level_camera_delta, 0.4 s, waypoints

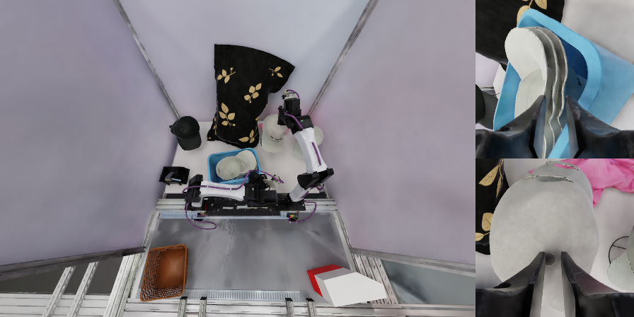R 244 589 596, 4 53 85, 100 -3 -3, 17. L 79 730 299, 22 40 89, 46 76 -46, 21. Camera 955, -2 87 49, 100 3 0

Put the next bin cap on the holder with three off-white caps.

R512492501505506499483 L494490504502500499499
